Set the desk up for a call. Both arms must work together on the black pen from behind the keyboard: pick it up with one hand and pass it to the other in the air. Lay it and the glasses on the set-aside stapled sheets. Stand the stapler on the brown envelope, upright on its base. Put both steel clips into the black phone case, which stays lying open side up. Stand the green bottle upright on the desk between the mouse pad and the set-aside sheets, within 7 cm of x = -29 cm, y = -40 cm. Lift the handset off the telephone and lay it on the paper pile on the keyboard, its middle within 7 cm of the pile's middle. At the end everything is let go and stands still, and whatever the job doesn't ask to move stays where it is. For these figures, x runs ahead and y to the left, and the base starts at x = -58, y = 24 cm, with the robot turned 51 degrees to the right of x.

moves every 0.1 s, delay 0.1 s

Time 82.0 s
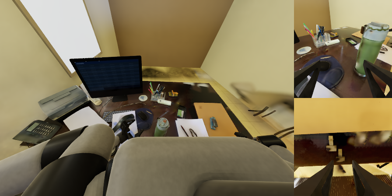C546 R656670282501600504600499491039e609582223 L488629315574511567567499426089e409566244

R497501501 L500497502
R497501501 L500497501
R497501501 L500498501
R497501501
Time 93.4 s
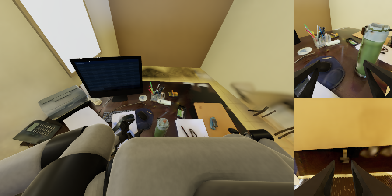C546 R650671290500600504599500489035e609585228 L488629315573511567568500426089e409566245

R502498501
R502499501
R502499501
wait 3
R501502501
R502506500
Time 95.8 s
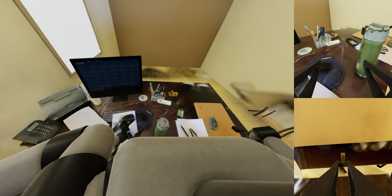C546 R652663290502600504599498490019e610583226 L488629315573511567568500426089e409566245

R497499500
R496499501
R496499501
R498499501
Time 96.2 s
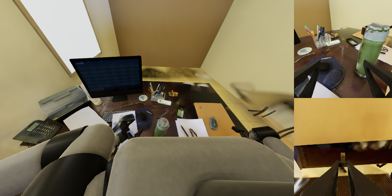C546 R652663289502600503599498489019e609583226 L488629315573511567568500426089e409566245

R499499501
hold
hold
hold
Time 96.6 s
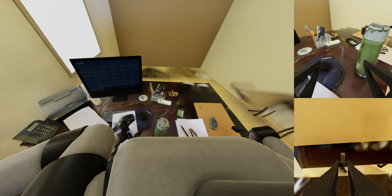C546 R651663290501600503599499489019e609584226 L488629315573511567568500426089e409566245

R493497506501499500490
R487494513
R478490526503498499490
R473486535504497497490
R464484545505495497490
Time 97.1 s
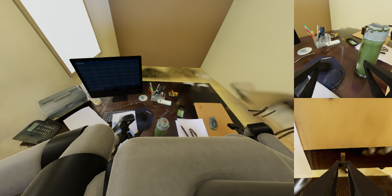C546 R644661296500600505600500492019e609585228 L488629315573511567568500426089e409566245

R461484549505495497490
R459485552506496497490
R460485552507496497490
R460488553507496497490
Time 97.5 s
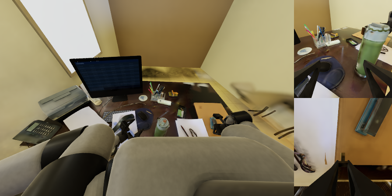C546 R626657315502599511600498499019e606591238 L488629315573511567568500426089e409566245

R461489553506496496490
R459492553506496497490
R460494553506497497490
R460499551505497497490
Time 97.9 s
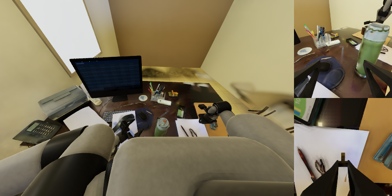C546 R607655335504598518600495506019e599597252 L488629315573511567568500426089e409566245

R459501552505497497490
R463506550506497497490
R464511550507497498490
R477520534504499498490
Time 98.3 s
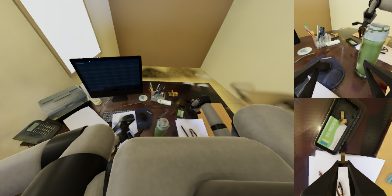C546 R589658354505597524599492511019e590600267 L488629315573511567568500426089e409566245

R489525521
R499522509
R502517503
R503509503
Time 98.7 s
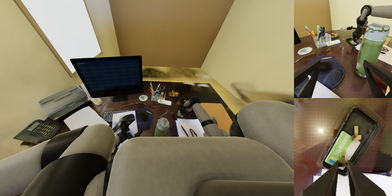C546 R584667361505596526599491512019e584600273 L488629315573511567568500426089e409566245

R503506502
R503503502501500499514
R502501502501500499511
R502500502501500499508
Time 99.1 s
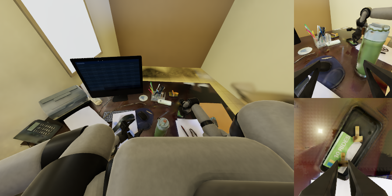C546 R584669361506596526599491512025e583600274 L488629315573511567568500426089e409566245

R503500502
R503500502
R503500501
R502499500
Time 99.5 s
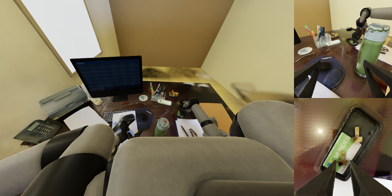C546 R584670361506596527599490512029e583600274 L488629315573511567568500426089e409566245

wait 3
R500489499
R500480498
R504463499502500500506
R511452500505501500506
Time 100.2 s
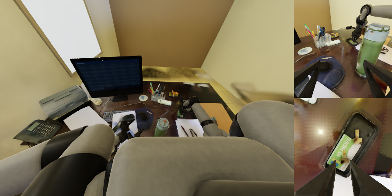C546 R583664362505596528599491513030e584600273 L488629315573511567568500426089e409566245

R515454503508500500514
R514462504510499500511
R511475501507499501511
R506483501505499502506
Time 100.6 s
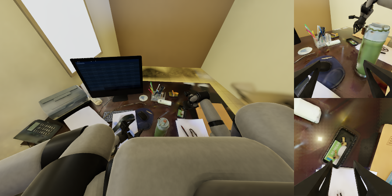C546 R588646365506591540599489511045e589599269 L488629315573511567568500426089e409566245

R502492501
R500497500
hold
hold
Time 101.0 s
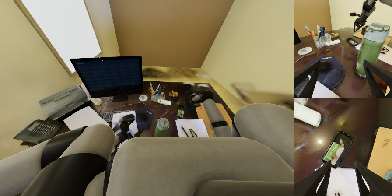C546 R590643365505590543599489511049e590599268 L488629315573511567568500426089e409566245

hold
hold
hold
hold
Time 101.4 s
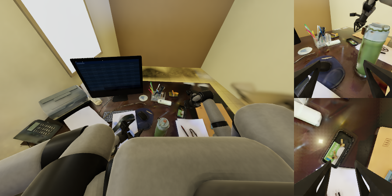C546 R589643365504590543599490512049e590599268 L488629315573511567568500426089e409566245

hold
hold
hold
hold
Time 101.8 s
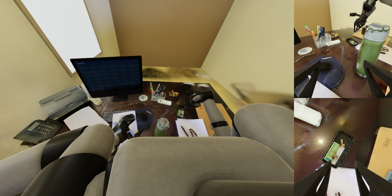C546 R589643365504590543599490512049e590599268 L488629315573511567568500426089e409566245

hold
hold
hold
hold
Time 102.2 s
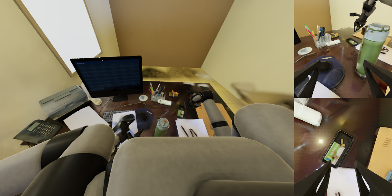C546 R589643365504590543599490512049e590599268 L488629315573511567568500426089e409566245

hold
hold
hold
hold
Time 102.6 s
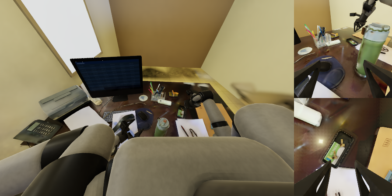C546 R589643365504590543599490512049e590599268 L488629315573511567568500426089e409566245

done
